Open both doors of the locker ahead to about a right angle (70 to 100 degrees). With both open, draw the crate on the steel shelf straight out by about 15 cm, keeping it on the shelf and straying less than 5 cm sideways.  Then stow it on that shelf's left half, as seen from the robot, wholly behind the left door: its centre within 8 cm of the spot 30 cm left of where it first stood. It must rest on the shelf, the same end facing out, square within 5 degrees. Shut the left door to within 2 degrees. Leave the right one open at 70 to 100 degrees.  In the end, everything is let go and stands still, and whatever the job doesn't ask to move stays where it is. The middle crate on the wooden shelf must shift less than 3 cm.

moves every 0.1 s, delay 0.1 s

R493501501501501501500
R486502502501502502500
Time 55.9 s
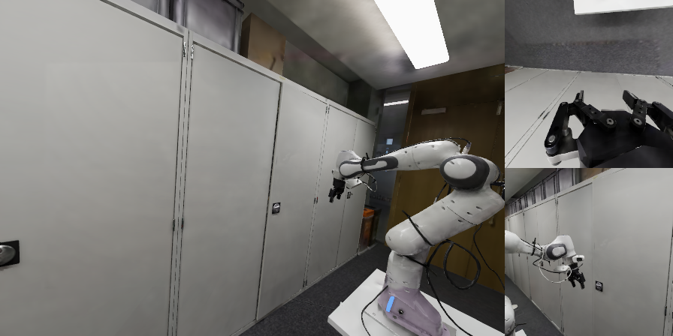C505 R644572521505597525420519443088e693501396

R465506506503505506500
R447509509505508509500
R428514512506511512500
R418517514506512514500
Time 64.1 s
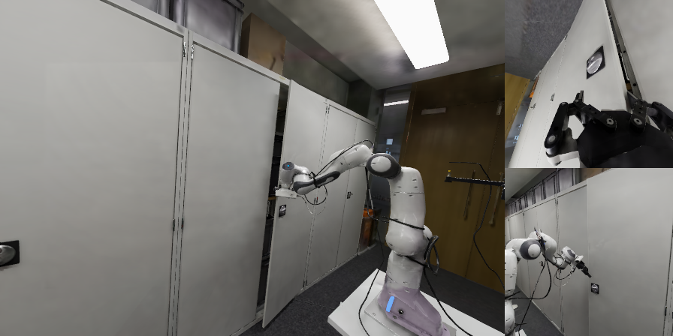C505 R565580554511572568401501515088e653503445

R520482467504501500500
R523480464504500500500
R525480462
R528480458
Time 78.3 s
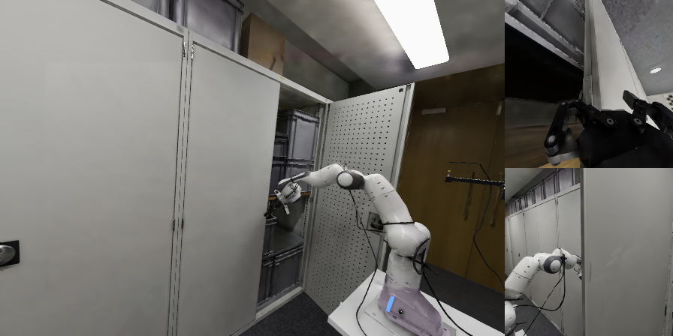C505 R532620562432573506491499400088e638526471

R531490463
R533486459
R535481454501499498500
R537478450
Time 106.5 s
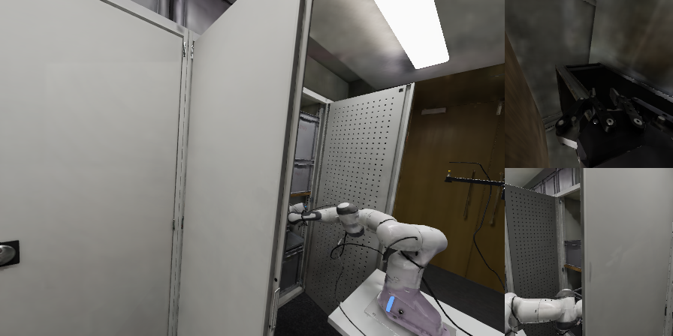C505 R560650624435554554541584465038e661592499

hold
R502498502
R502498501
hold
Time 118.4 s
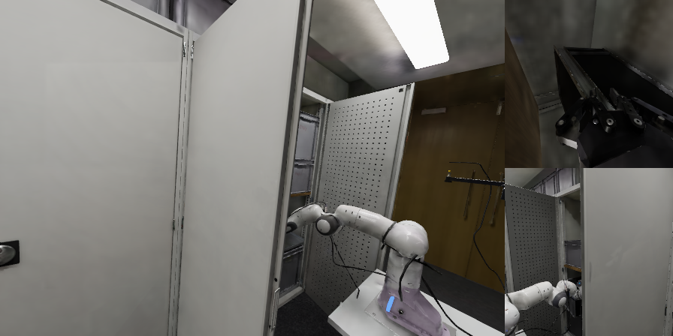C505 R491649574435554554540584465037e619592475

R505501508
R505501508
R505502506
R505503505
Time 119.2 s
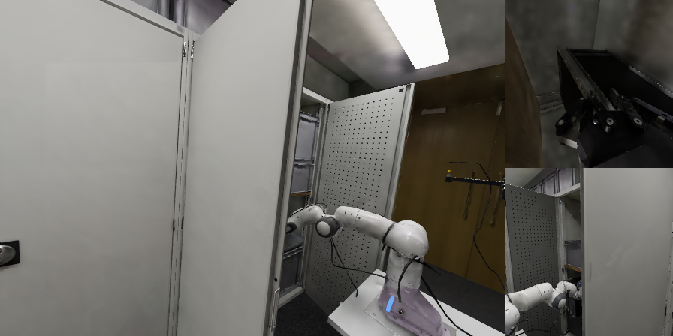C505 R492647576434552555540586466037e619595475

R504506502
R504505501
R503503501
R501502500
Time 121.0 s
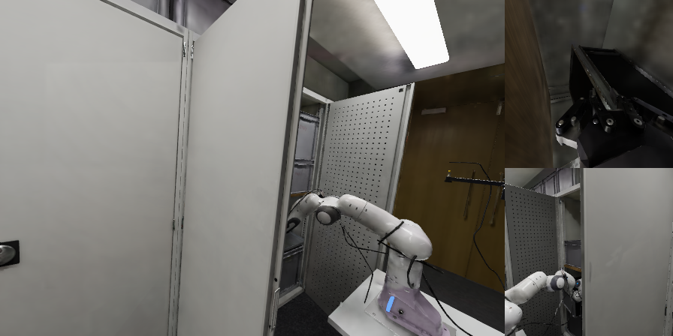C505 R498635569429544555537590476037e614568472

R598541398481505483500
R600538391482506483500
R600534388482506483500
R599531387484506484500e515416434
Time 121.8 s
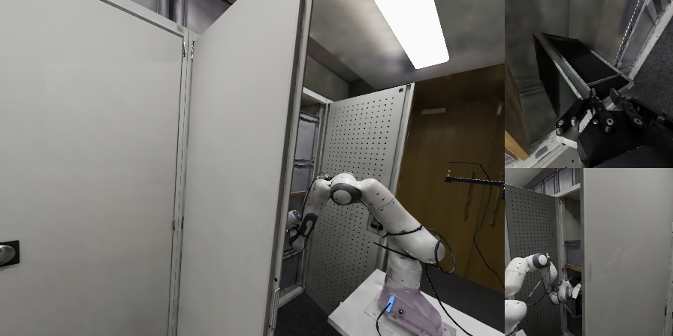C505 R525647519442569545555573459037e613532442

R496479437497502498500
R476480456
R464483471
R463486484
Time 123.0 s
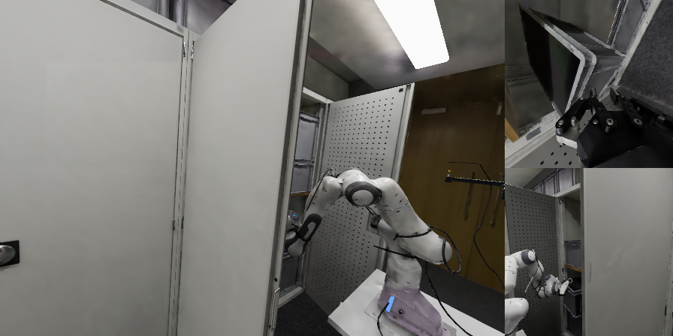C505 R513642493446573542558569456037e613527423

R497497503
hold
hold
hold
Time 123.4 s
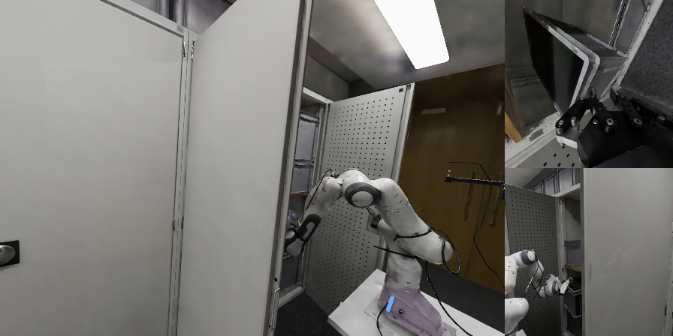C505 R512641494445572543557570456037e612528423

hold
hold
R498506500501500501500
R496512501502500503500
R490522502504499506500
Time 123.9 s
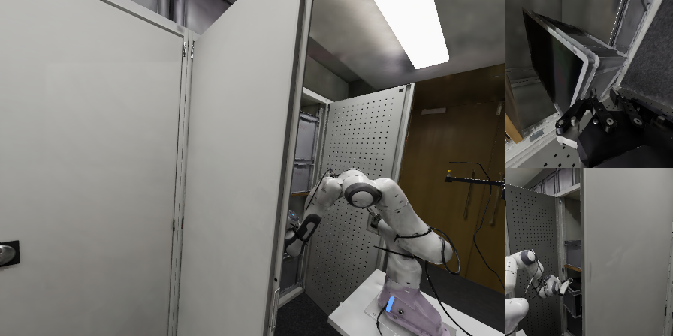C505 R512642494446572543556570455037e611529422

R485529503507499509500
R483529507507499510500
R482526511507499509500
R482516516505498507500
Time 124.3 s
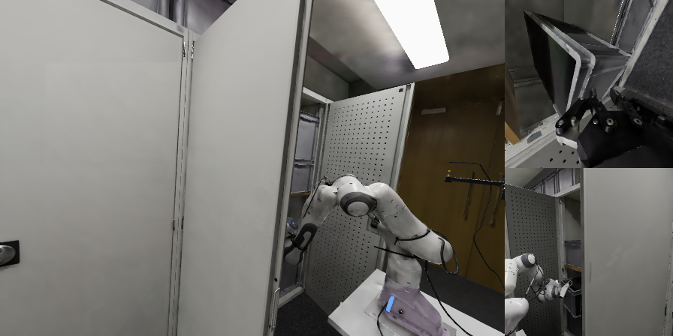C505 R510649495442567546552574458037e606537421

R482505520504498505500
R483498523502499504500
R485495525501499503500
R487496524
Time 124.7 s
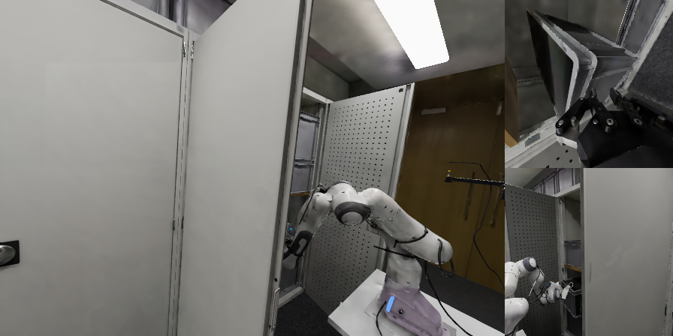C505 R506652499440563549550577461037e602544422

R488499523
R489502518
R490502514
R493503509
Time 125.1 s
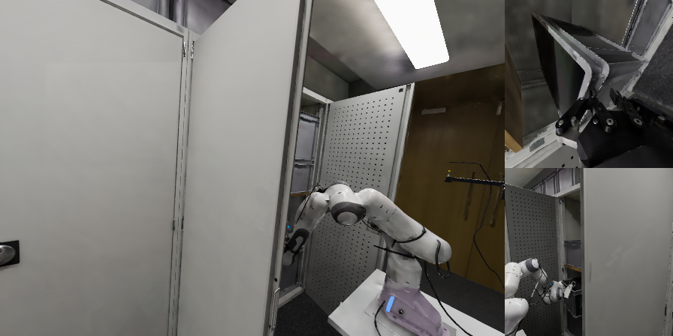C505 R503651505439562549549578461037e602546425

R494501509
R495500509
R496500509
R496500509
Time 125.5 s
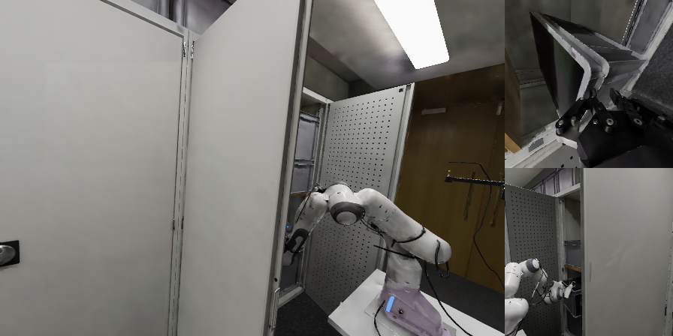C505 R502652505439563549549578461037e602546426

R497500509
R497499509
R498499509
R498498508
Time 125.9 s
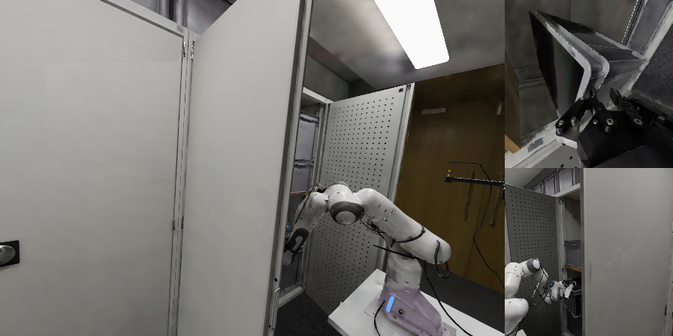C505 R502652505439563548550578461037e602546427

R499498507
R499499504
R499499502
hold
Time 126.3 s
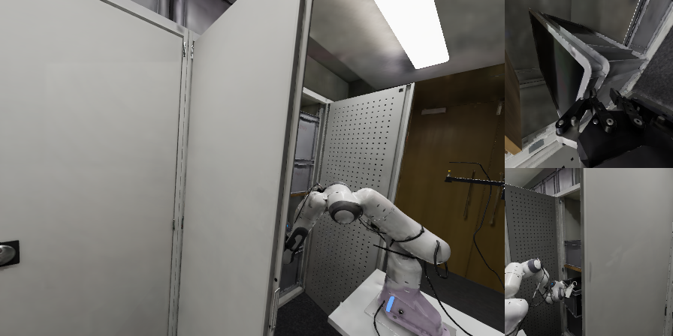C505 R502652507439563548549578461037e602547429

hold
R499499505
R498499511
R497499517
R496499522
R495499526
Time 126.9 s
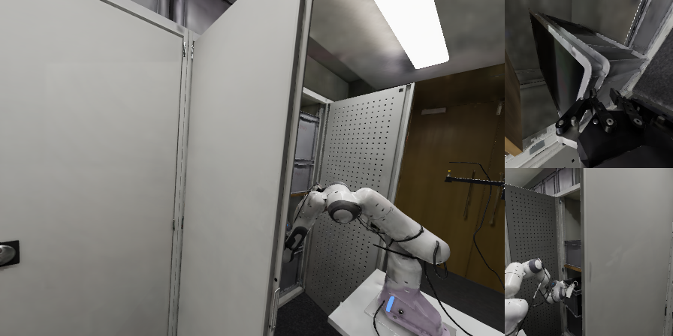C505 R501652510438563548549578461037e602547432

R494499527
R493500528
R492501528
R492501529
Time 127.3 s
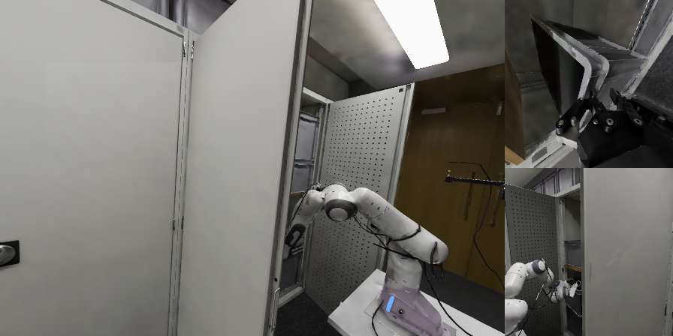C505 R501651518439563548549578461037e603548438

R491501528
R490501528
R490501528
R489502527
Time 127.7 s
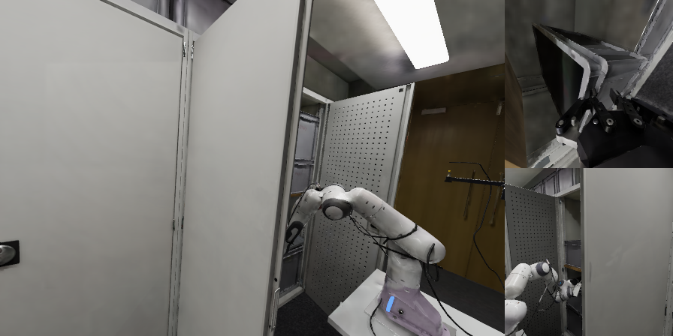C505 R500651527439563548549578461037e604551446

R489502526
R490503517
R490503514
R489503511
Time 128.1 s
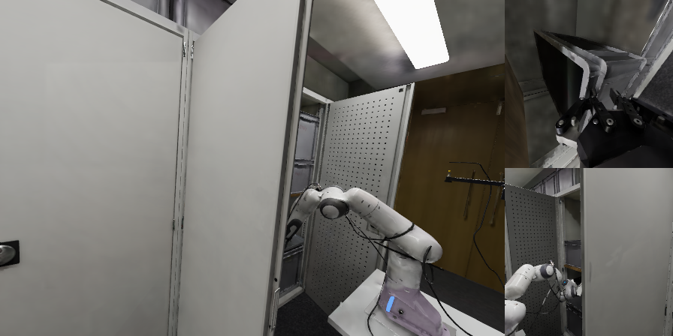C505 R499651536439563549548578460037e606553453

R490503507
R490502506
R491503505
R491503504
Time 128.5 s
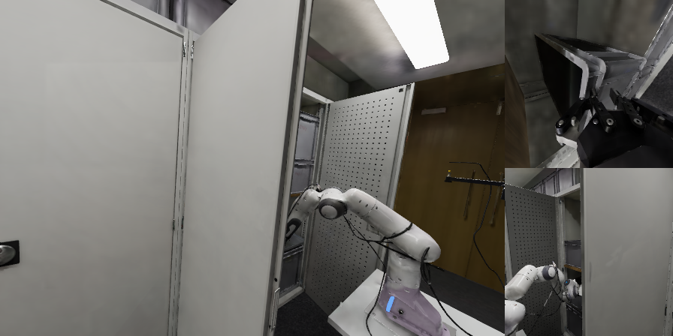C505 R498651540439562549548578460037e607555456

R491503504
R491503504
R491503503
R491502501
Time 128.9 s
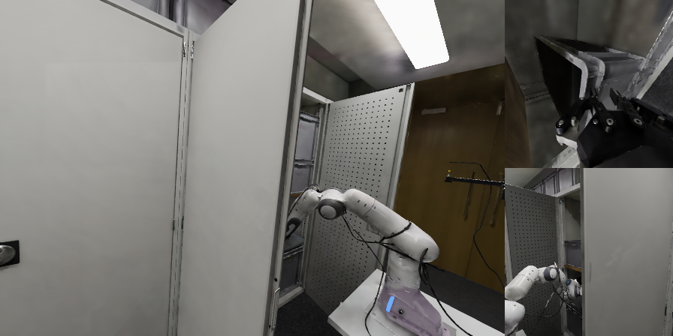C505 R497651544439562549548578460037e608557459

R491502498
R491502495501497499500
R492502493501497499500
R492502491501497499500
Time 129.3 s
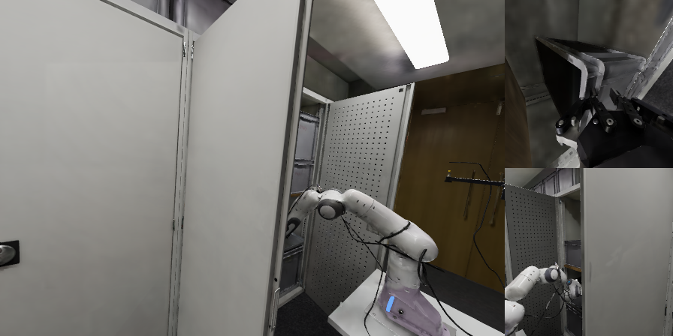C505 R497651546439562549547578459037e608558461

R492502491501497499500
R492502491501497499500
R492502491501497499500
R492502490501497499500
R492503490502497499500
R492502490502497499500
R492502490502497499500
R492502490
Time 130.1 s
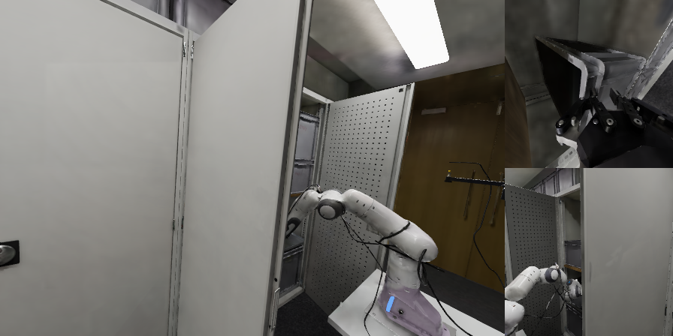C505 R497651546439562549548578460037e609558461

R493502490
R494502491
R496501493
R499502495
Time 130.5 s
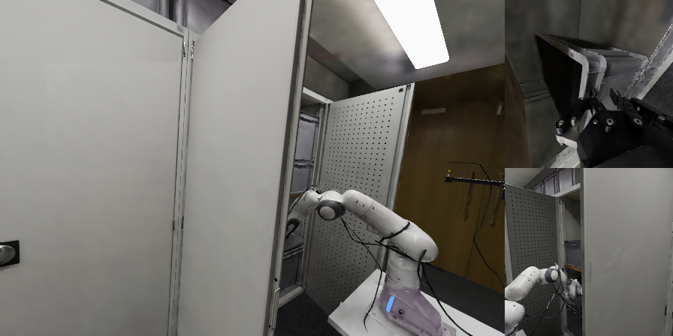C505 R495651544438562548549579462037e608559460

R502502498
R504501500
R504501501
R503500500
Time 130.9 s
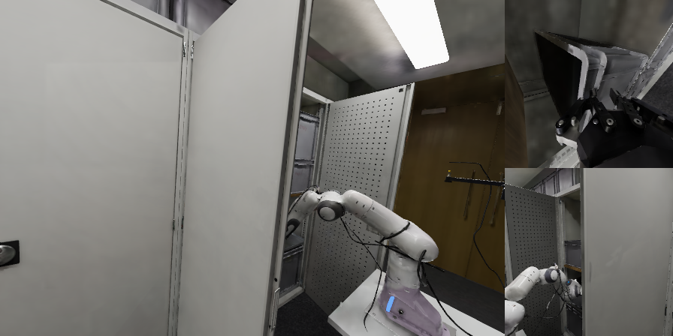C505 R494651544438562548549579463037e608560460

R503500499
R502500498
R502500498
R502500498
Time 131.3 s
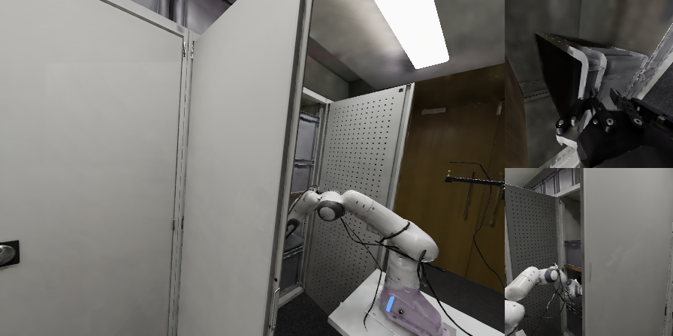C505 R495651544438562548549579462037e608560460

R502500498
R502499499
R501498499
R501498499
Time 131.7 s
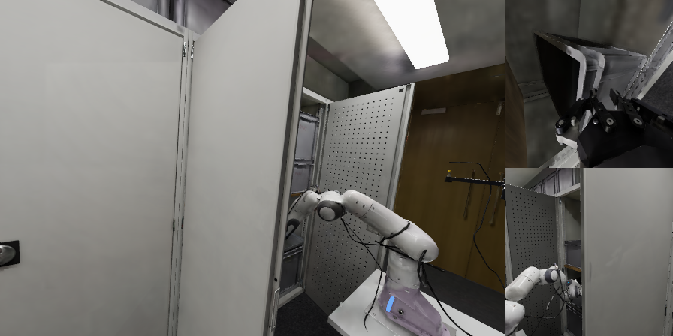C505 R495652544438562548549578462037e608560460

R501498499
R505497493499500500540
R509497486499500500540
R518494471499500500540
R526491457499501500539
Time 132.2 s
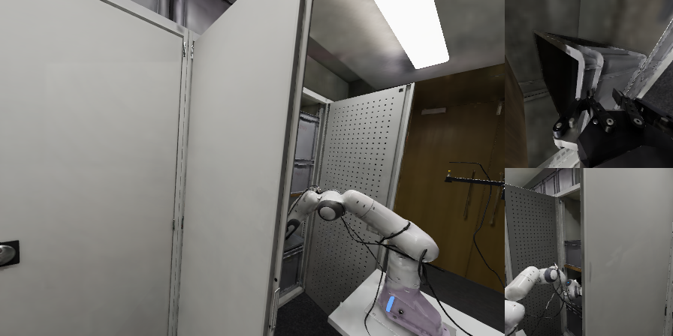C505 R496652542438562548549579462053e607558458

R529482447499501499530
R530475441498501498522
R529465438493504494513
R530459437488506489505
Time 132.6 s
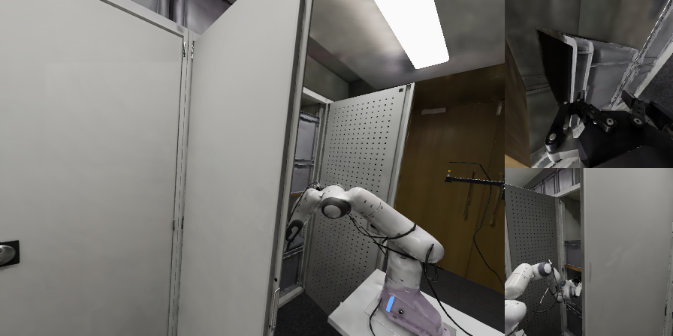C505 R501648529437561548549579464086e606548447

R532451432483509484500
R534444427480510481500
R535437421479510481500
R535435417480510481500
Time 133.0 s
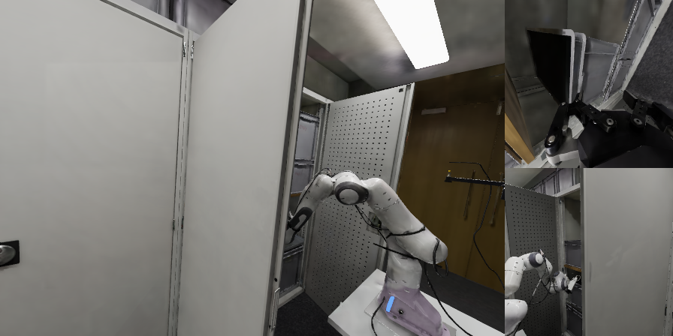C505 R506635511449574544556567451088e614528435

R535439413481509482500
R535443413482509483500
R535450414483509485500
R534454416484509485500
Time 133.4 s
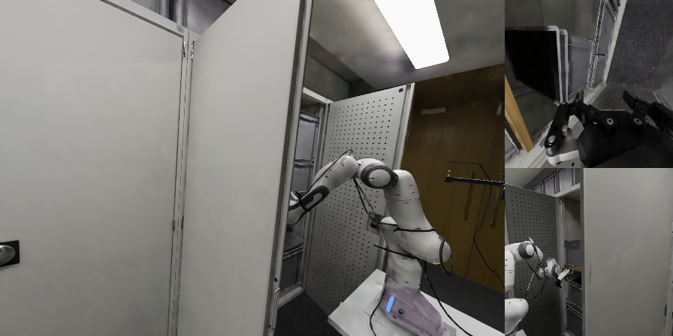C505 R514617486467589532562546436088e631510427

R533459416487508487500
R531462415490508489500
R530466414495507494500
R531469414500507498500
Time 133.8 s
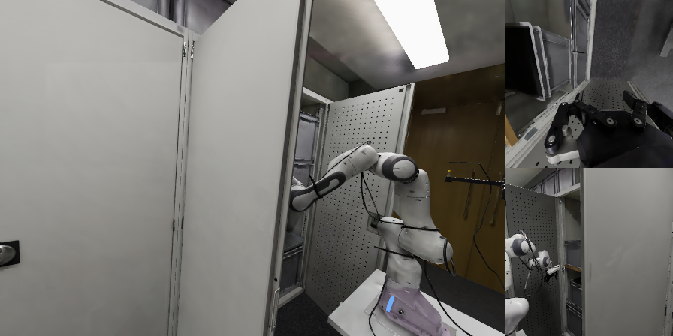C505 R523606459481596520562528427088e644502423

R532472417504507501500
R534474418506507502500
R534476420506506503500
R533477421507506503500
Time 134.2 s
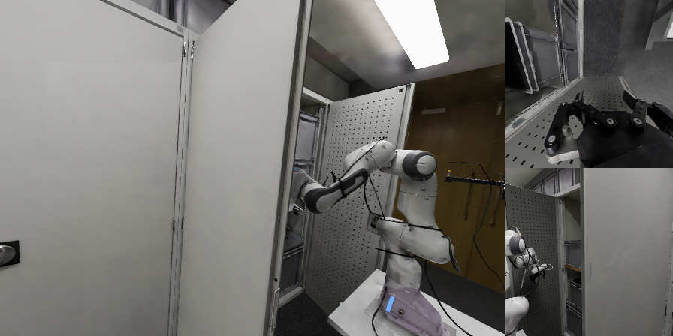C505 R532600430483596520560527424088e655498420

R531479422507506503500
R529481423508506504500
R526482423508507504500
R523483423508507505500
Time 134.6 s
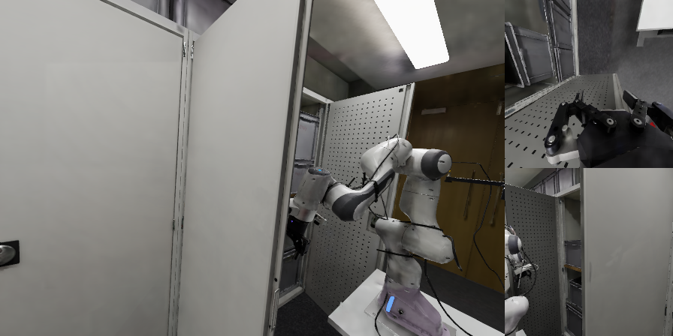C505 R542596402482596523557529423088e663497418

R519483422508507505500
R514482421509507506500
R506481421509508506500
R498482419509508506500
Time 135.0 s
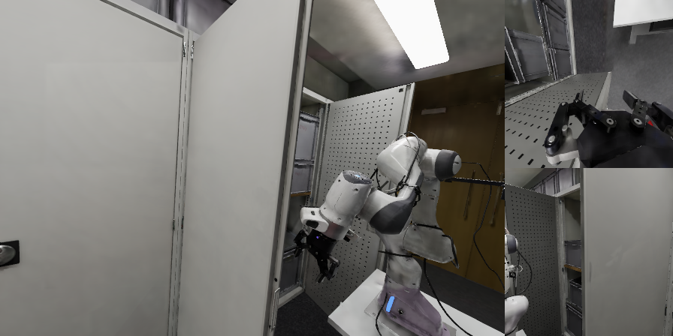C505 R553595375481594527554533423088e665497414

R488485420510507507500
R480488421511506507500
R466490424513505508500
R454491425514505509500
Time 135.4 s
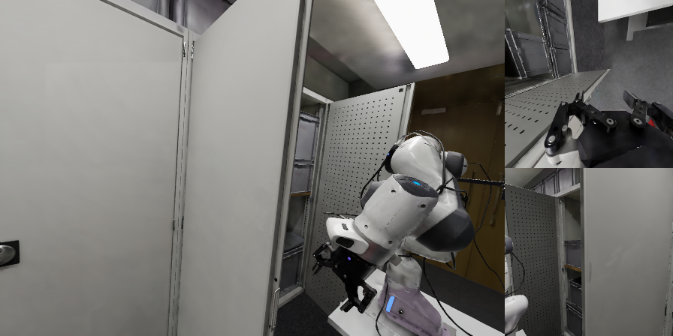C505 R558591351478592533551540424088e659499406

R434491435515504510500e424551438
R420493443516505511500e421564434
R410495464515505511500
R405497481513506510500
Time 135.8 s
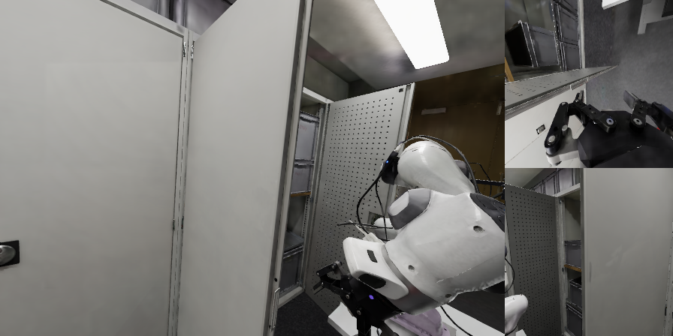C505 R547589332470584545549554431088e645508392

R412498507509506508500
R422495525506505506500
R434492540503504504500
R443488549502504504500
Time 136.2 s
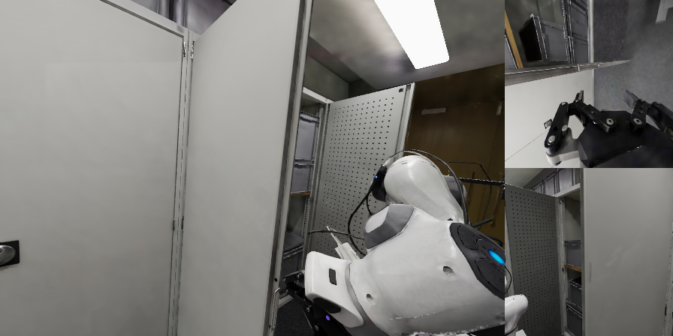C505 R527592333467579552544561435088e632521383

R451487546501503504500
R457489539501502504500
R466490528501501504500
R473491520502500504500
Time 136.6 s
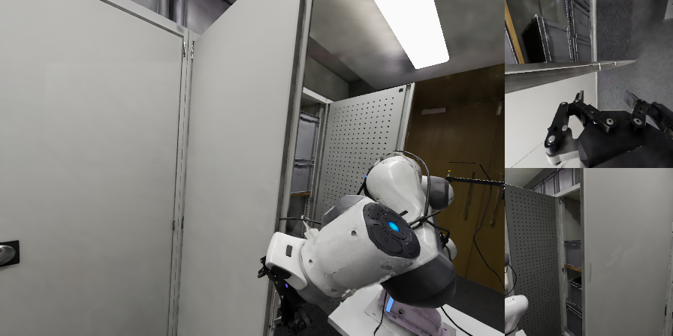C505 R516591346469579553543561434088e628522387

R479491512502500504500
R482491508502500505500
R483491506501500505500
R483491507501501505500
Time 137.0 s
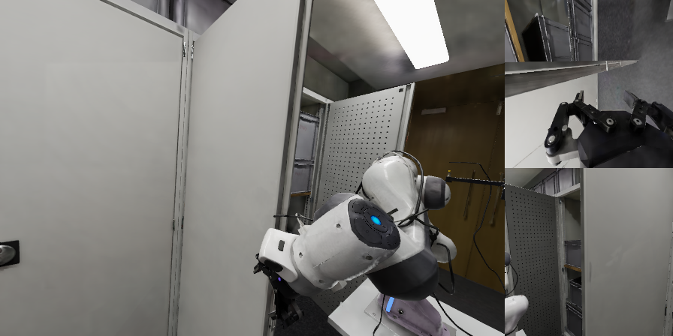C505 R514591348469579553543561434088e627522388

R484491507502501505500
R484491508502501504500
R486493506501501504500
R489496503500501503500
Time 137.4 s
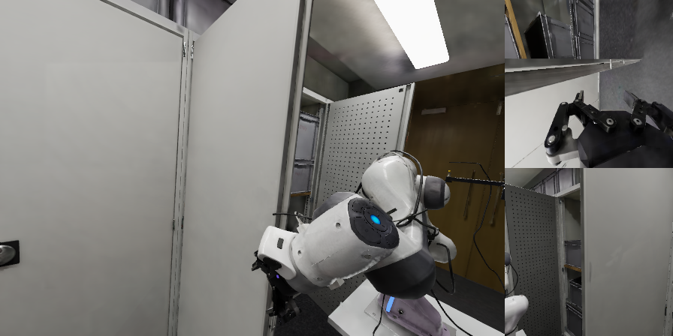C505 R512589349467578554542563435088e627522388

R493499500
R497502498
R499503496
R500503497
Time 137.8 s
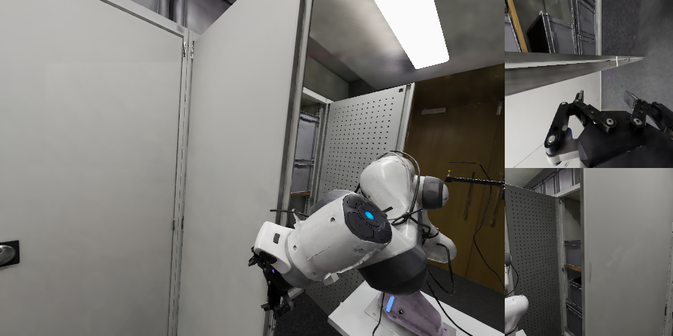C505 R510588350466577554541564435088e626522388

R501501498
hold
hold
hold
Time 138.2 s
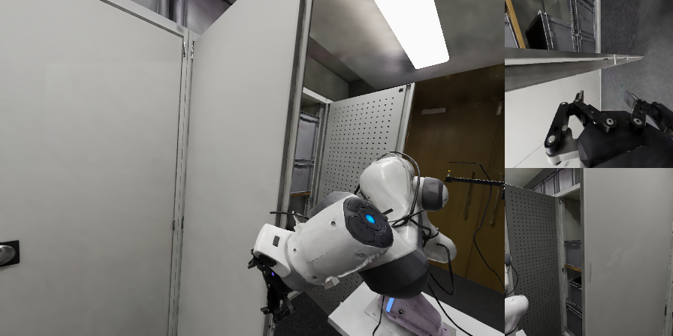C505 R510589349466577554540564434088e626523388

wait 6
R507500506
R512500510
R519500517
R526499523500499500500
R530498526500498500500
R533498528500497500500
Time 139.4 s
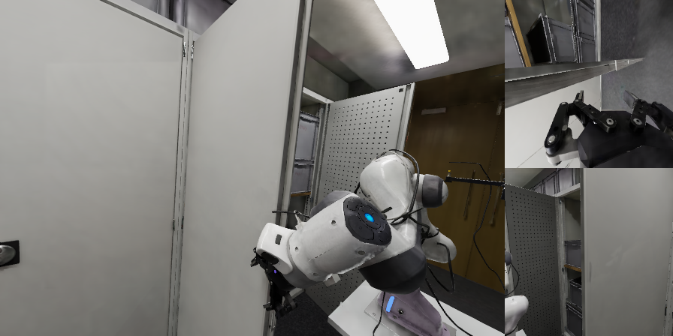C505 R512589353467577555540564434088e628520390

R534499529500495500500
R535500530499494500500
R537501532499494500500
R541501537500494500500
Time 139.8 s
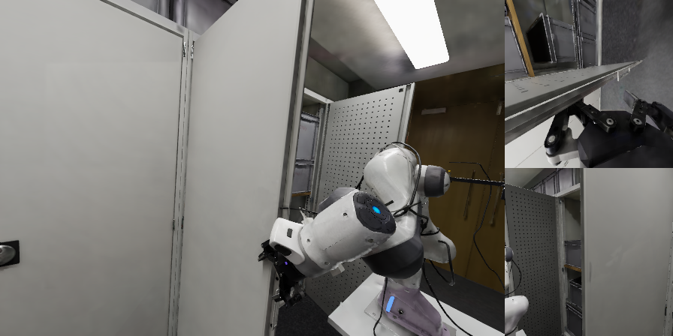C505 R518588358464577553543564436088e635512395

R544501543500492500500
R547501547500490500500
R550501554501488500500
R554501560501487499500
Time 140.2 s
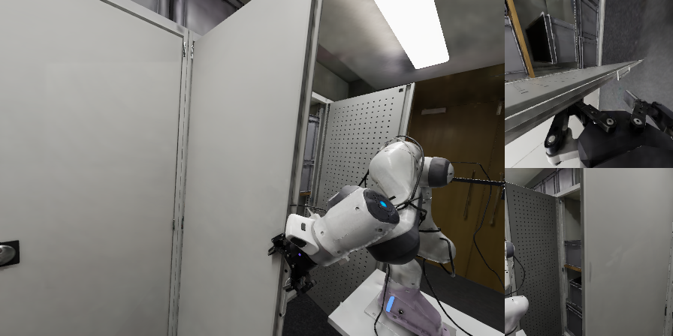C505 R526588367461577550546564438088e645504403

R557500569501485499500
R560500576500484499500
R561500582500484500500
R562501585500484500500
